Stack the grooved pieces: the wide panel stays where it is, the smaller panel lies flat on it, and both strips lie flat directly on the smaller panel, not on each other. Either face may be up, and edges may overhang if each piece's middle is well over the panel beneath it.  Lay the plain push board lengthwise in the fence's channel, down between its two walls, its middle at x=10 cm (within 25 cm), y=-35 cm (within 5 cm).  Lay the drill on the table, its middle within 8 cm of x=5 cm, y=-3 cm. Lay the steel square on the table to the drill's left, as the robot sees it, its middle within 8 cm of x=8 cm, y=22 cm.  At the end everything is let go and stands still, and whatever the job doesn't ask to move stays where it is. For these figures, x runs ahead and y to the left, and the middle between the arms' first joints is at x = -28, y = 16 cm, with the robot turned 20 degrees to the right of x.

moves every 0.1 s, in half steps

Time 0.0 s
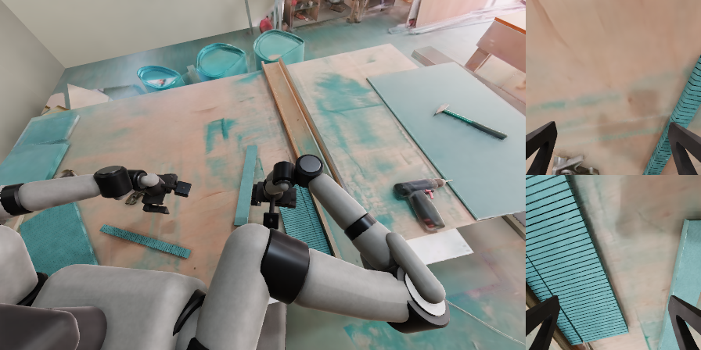C557 R496656317498600501401498511089e549599251 L404656325500600500491500400089e346568276

R501504512500498498500 L512500499502504498465
R502508522500494496500 L524500498506508495465
R501508530501492494500e489498533 L532500499507512493479
R501504528503494494500e495484531 L530500495503512494500e509490505
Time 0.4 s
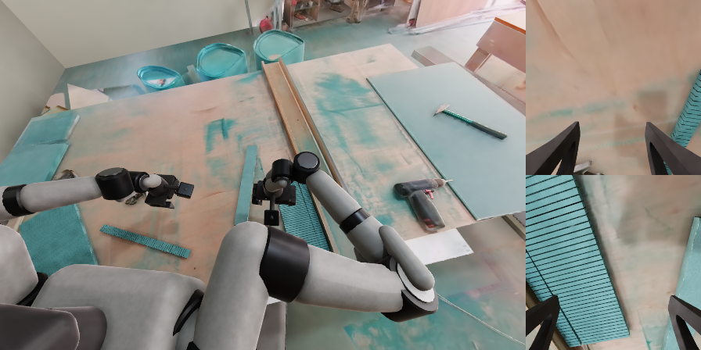C557 R497658320502600500400502508089e548600255 L408656324502600503486503401053e346569277

R501500532504494496500 L528500495503510494500e511484507
R499502534504494496500 L528494503508510495500
R499508528501492494500 L531492509509510493500
R499508528501492494500e489486533 L530498499507512493500
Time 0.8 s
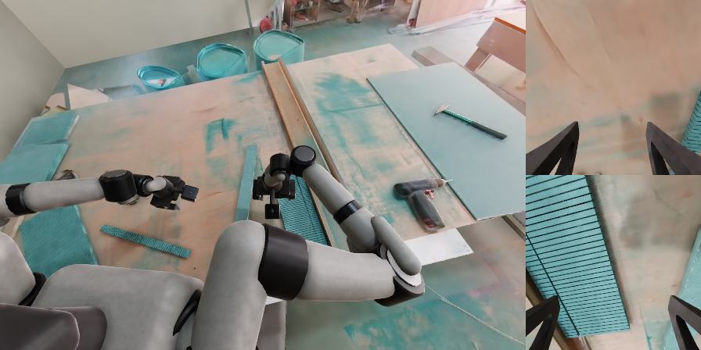C557 R498660326506600500400506504089e545601260 L413656325506600507479508402054e348567278

R501508530501492494500e491476535 L532498497507512493500
R501502534504492496500 L534500495505512493500e511488509
R497500536504492496500 L534500495505512493500e513484511
R495508529501492494500e485490534 L530494503507512493500
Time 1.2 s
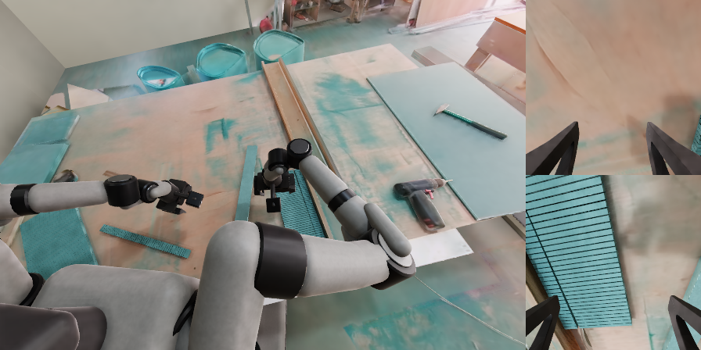C557 R499662332510599501401510500089e543599266 L420657323511599509471512405054e349567280

R497510528501492494500e485482534 L531490509509512493500
R499502532504494496500 L528496503507510493500
R499502534504494496500 L530500497507512493500
R495508529499490494500 L532500497507512493500e513490511
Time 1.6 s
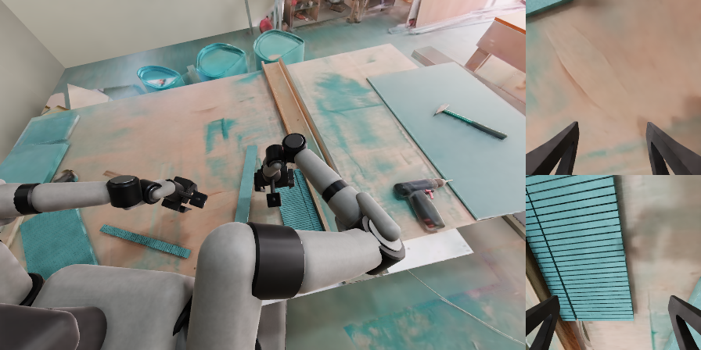C557 R499663337515599502401515496089e540597272 L426657324517598515465520409054e350567281

R499512528499490492500e479482536 L534500495505512493500e515488513
R497508530501492494500e481474534 L533494505507512493500
R497500534504494496500 L531492509509512493500
R495500535504492496500 L528496501509512493500
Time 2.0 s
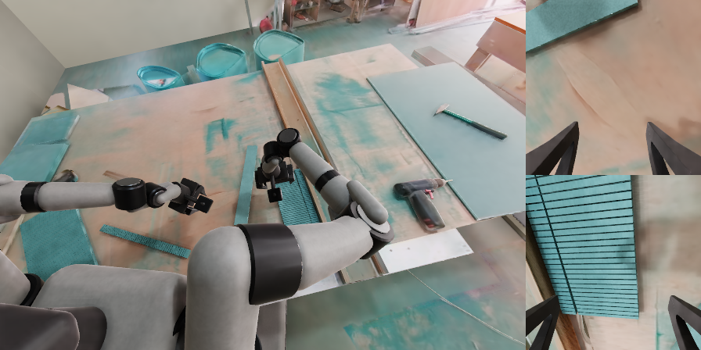C557 R500665343520598503402520492089e536594278 L432657323523596518458526413054e352566284

R493508529502492496500 L528500499507512493500
R496510526500492496500e477484530 L530500497507512493500e513492513
R499506530501492494500e477476532 L532500499507512493500e515490515
R497502530501492494500 L530496501505512493500
